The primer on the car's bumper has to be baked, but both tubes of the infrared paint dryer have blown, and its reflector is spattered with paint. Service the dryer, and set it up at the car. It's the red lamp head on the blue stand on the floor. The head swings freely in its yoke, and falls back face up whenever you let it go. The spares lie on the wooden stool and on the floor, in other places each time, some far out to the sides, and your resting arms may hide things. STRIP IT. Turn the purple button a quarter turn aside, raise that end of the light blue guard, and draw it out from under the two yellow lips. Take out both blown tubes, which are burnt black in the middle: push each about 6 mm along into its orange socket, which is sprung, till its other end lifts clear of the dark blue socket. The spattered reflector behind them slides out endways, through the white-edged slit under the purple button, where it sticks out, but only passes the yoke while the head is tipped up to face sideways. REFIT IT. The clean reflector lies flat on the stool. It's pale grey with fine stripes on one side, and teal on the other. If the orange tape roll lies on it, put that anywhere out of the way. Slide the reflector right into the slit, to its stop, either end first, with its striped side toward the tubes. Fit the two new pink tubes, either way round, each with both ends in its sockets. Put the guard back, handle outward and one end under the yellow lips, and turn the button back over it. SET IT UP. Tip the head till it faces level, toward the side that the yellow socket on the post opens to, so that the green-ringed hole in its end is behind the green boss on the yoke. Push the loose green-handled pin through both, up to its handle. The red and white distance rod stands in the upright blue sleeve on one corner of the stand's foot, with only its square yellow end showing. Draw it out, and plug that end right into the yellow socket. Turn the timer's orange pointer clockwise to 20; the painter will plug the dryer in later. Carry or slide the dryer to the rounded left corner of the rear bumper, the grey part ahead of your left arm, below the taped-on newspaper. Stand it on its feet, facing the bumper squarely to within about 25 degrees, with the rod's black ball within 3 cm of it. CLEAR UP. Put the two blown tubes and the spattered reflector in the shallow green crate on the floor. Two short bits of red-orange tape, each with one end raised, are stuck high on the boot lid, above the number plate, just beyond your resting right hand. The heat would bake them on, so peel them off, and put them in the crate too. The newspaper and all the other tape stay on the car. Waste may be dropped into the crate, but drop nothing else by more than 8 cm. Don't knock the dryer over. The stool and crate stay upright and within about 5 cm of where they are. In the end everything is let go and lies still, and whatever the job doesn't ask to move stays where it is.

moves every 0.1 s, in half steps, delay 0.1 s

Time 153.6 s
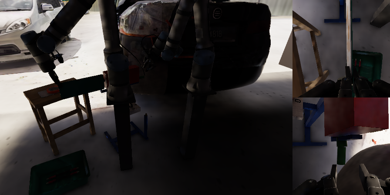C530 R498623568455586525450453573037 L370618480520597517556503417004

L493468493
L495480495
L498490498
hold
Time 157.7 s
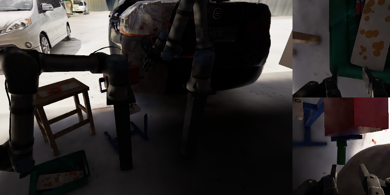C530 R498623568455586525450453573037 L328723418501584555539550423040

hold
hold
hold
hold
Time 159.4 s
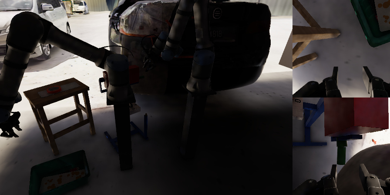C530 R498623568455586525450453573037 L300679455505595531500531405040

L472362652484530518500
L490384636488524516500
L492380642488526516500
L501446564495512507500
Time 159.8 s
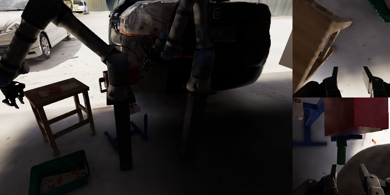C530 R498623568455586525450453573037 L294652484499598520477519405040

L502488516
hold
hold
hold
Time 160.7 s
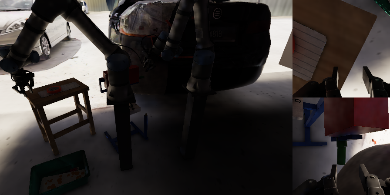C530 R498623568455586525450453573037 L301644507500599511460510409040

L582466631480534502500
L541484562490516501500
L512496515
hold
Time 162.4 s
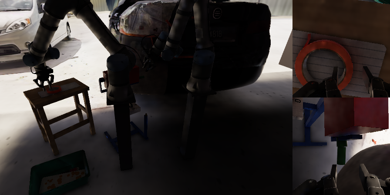C530 R498623568455586525450453573037 L317648527500600500440500420040

L502524500
L502524500
L502516500500502498460
L502510500500502498460
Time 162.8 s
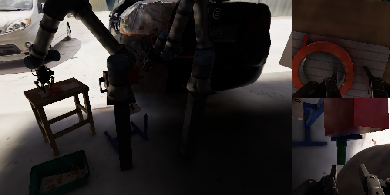C530 R498623568455586525450453573037 L317651527500600500440500420040

L500504500500502500460
L500504500500500500476
L500502500500500500484
L502502500500500498484
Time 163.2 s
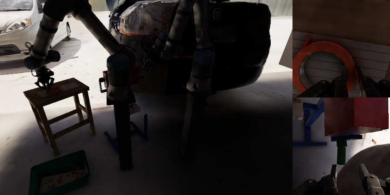C530 R498623568455586525450453573037 L317652527500600500440500420016

L502502500500500500484
hold
hold
L500500500
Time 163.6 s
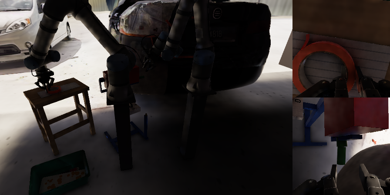C530 R498623568455586525450453573037 L318652527500600500440500420016

L500500500
hold
hold
hold
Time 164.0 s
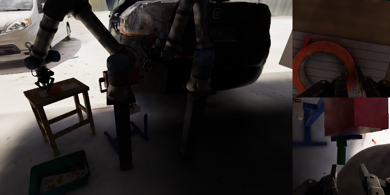C530 R498623568455586525450453573037 L318652527500600500440500420016

hold
L500500500
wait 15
L500488500
L500476500
L500464500
L496460500
L496460500
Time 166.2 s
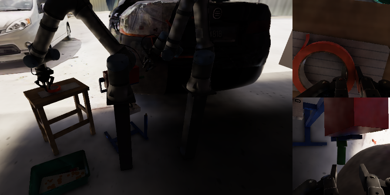C530 R498623568455586525450453573037 L318648527501600500440500420016

L496462500
L498464500
L498476500
L498488500
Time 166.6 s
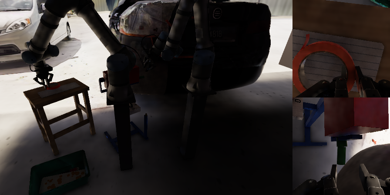C530 R498623568455586525450453573037 L318643527501600500440500420016

L496496500
L496496500
L498496500
hold
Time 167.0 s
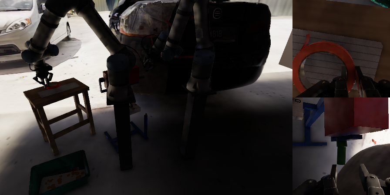C530 R498623568455586525450453573037 L318642527500600500440500420016

hold
L498496500
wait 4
L498502520500498500490
L498506571500492500490
L504514640500484500490
L516524691500480498490
L531526710500478498490
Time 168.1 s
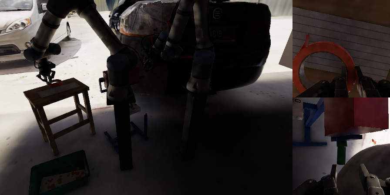C530 R498623568455586525450453573037 L318643547500600500446500416016

L540526689500480498490
L537520631500486500490
L521514562500494500490
L508506515
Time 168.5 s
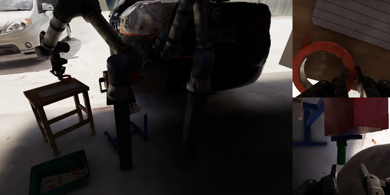C530 R498623568455586525450453573037 L323646572500600500454500411016

L500504500
L502504500
L502504500
L502504500
L502504500
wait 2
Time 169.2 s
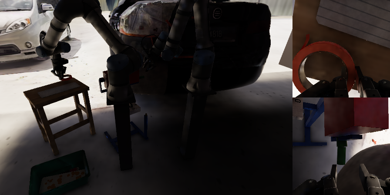C530 R498623568455586525450453573037 L323646573500600500454500411016

L500508500
L500516500
L500520500
L500520500
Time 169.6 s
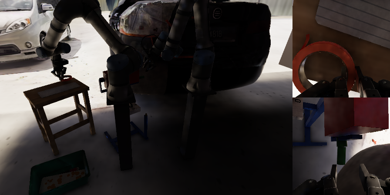C530 R498623568455586525450453573037 L323648573500600500454500411016

L500520500
L500520500
L500512500500500500514
L500506500500500500510
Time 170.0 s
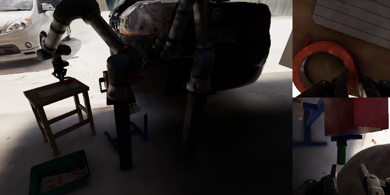C530 R498623568455586525450453573037 L323651573500600500454500411016

L500500500500500500510
hold
hold
hold
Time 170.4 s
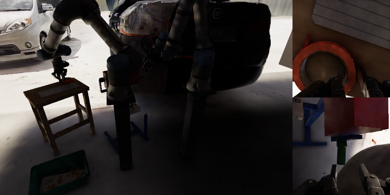C530 R498623568455586525450453573037 L323652573500600500454500411026

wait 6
L500488500
L500476500
L500466500
L500464500
L498464500
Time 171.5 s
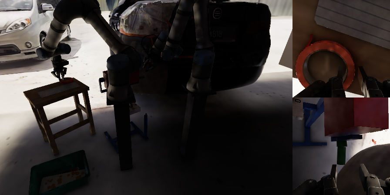C530 R498623568455586525450453573037 L324647573500600500454500411026

L498464500
L498476502
L498488502
hold
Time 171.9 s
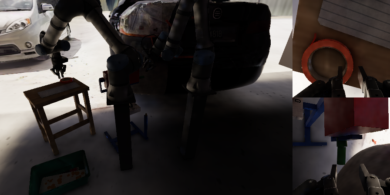C530 R498623568455586525450453573037 L324643573500600500454500411026

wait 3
L500498498500496500500
L502498496500490500500
L503498490500480500500
L504500483502468502500
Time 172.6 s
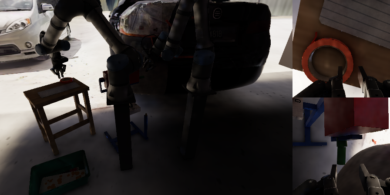C530 R498623568455586525450453573037 L324643573500600500457500409026

L506498479502458502500
L507498477504450502500
L509496475504446502500
L511498471504440502500
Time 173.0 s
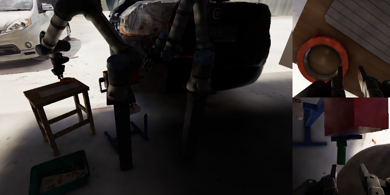C530 R498623568455586525450453573037 L325642568499600502487502401026

L513496470504438502500
L515496470506436501500
L515496470506436501500
L515496470506438501500
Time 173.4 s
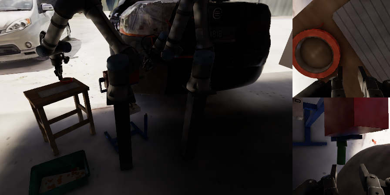C530 R498623568455586525450453573037 L328642563497600504526505404026

L513496472504440500500
L513496476506446499500
L512498479506452499500
L512498482504462502500
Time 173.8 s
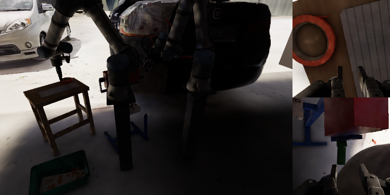C530 R498623568455586525450453573037 L330641559495600505554507416026

L509498487502470500500
L505498491502482500500
L502500496502492500500
hold
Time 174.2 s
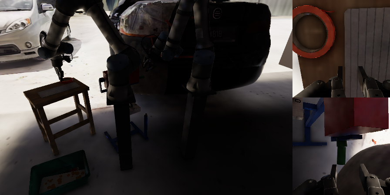C530 R498623568455586525450453573037 L331641557494600506568509427026

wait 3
L490506499
L480512500
L472518501
L472520501
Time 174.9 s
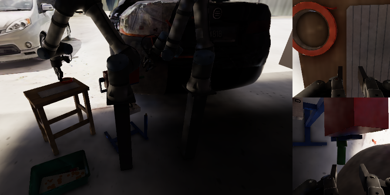C530 R498623568455586525450453573037 L329643557494600507568509427026

L472522501
L472522501
L472522501
L472520501
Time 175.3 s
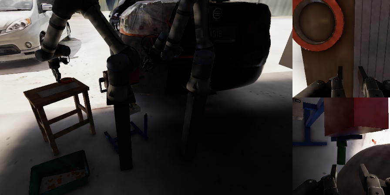C530 R498623568455586525450453573037 L324645557494600507568509427026

L474522501
L476524501
L476526501
L478524503
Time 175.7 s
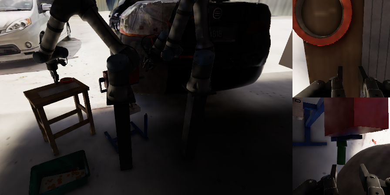C530 R498623568455586525450453573037 L319649557494600507568509427026

L486520502
L496520500
L500514498
L502510498
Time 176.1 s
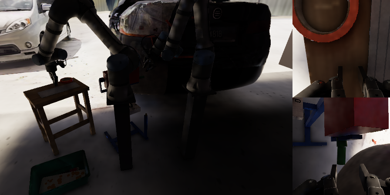C530 R498623568455586525450453573037 L317652558494600507568509427026

L502506498
L502506500
L502506500
L502506498
L502506498
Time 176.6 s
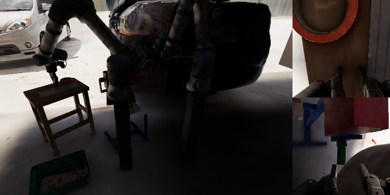C530 R498623568455586525450453573037 L317653557494600507568509427026

L502504498
L507504495
L511502489
L514502486
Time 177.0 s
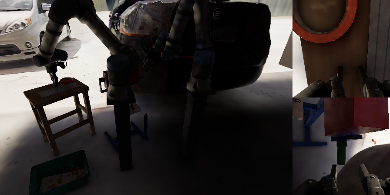C530 R498623568455586525450453573037 L318653557494600507568509427026

L512500484
L509500491
L509500489
L509500491
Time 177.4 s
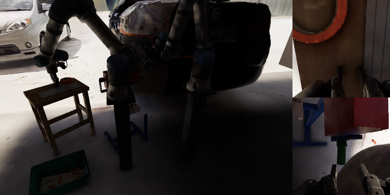C530 R498623568455586525450453573037 L320654555494600507568509427026

L511500489
L509500491
L509500491
L509500491
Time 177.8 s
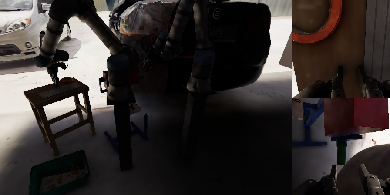C530 R498623568455586525450453573037 L321654553494600507568509427026

L507500491
L507500493
L505500493
L505500493
